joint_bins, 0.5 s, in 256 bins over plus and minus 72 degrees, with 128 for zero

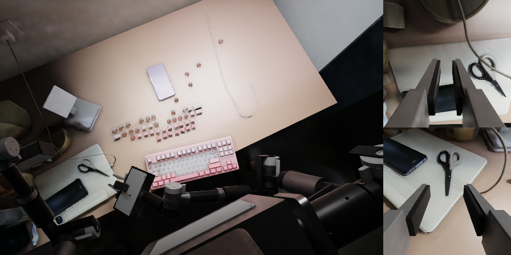R joints 113 -107 -152 -87 -10 60 27, 314 234 97, 61 57 -55, 69 -73 0, 31. L joints -112 -91 99 -111 -3 131 -11, 477 419 134, 4 -1 -100, 1 -100 1, 10. Camera 178 -16 1042, 20 -10 -97, -42 -91 0

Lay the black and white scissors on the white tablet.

done
